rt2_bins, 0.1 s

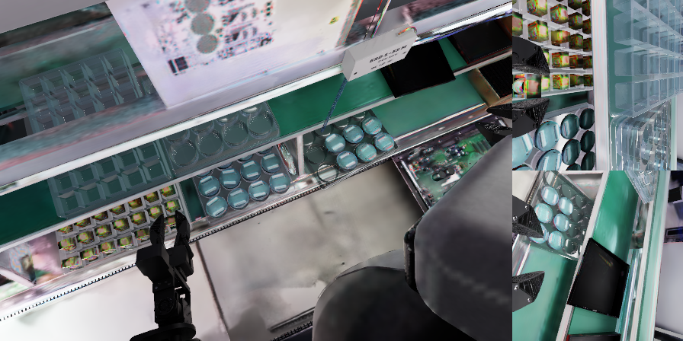R 256 -426 257, 76 30 -58, 38 -93 1, 44. L 349 329 119, 86 -9 -50, -10 -100 1, 30. Camera 163 171 852, 28 -11 -95, -38 -93 0

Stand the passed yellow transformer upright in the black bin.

0 128 128 128 128 128 128 136 132 112 132 125 126 116 204
